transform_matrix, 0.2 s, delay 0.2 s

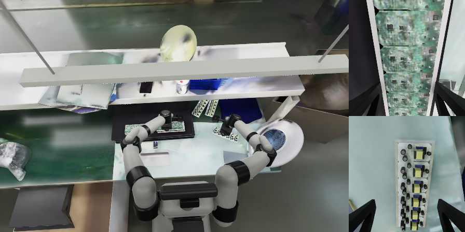R 471 -320 79, 3 9 -100, 90 -44 -2, 74. L 519 65 101, 0 1 -100, -100 -1 0, 63. Camera -114 50 1323, 50 -3 -87, -7 -100 0
right matrix: 0.442 0.896 0.030 0.471 0.891 -0.443 0.095 -0.320 0.098 -0.016 -0.995 0.079; gripper: 0.074
left matrix: 0.005 -1.000 0.003 0.519 -1.000 -0.005 0.005 0.065 -0.005 -0.003 -1.000 0.101; gripper: 0.063

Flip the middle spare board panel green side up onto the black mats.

right matrix: 0.461 0.887 0.017 0.474 0.887 -0.461 0.028 -0.327 0.032 0.002 -0.999 0.066; gripper: 0.075
left matrix: 0.004 -1.000 -0.007 0.518 -1.000 -0.004 -0.010 0.063 0.010 0.007 -1.000 0.096; gripper: 0.058
